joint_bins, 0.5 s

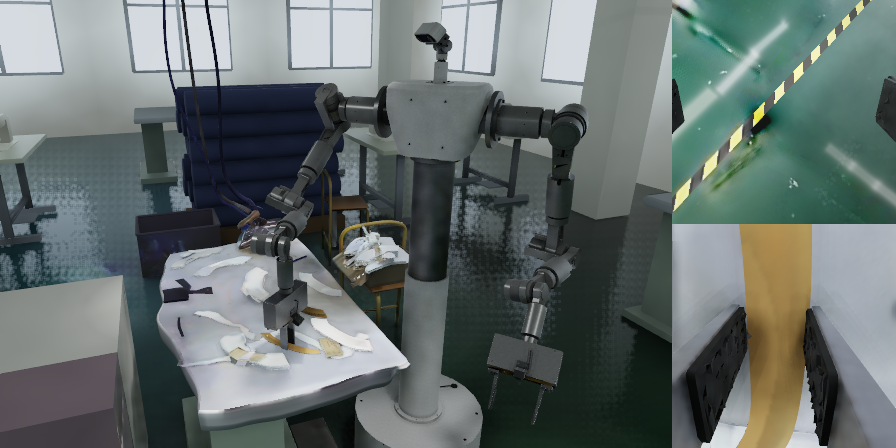R joints 143 -89 -115 -39 21 89 -76, 548 -237 12, 0 0 -100, 100 1 0, 26. L joints -79 -88 105 -100 15 46 -21, 538 420 25, 71 -1 -70, 0 -100 1, 94. Torso joints 409. Base. Head -50 50. Camera 1618 547 877, -81 -47 -34, -50 87 0

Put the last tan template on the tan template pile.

128 128 128 126 128 129 128 0 128 128 128 128 128 128 128 255 128 128 128 128 128 128
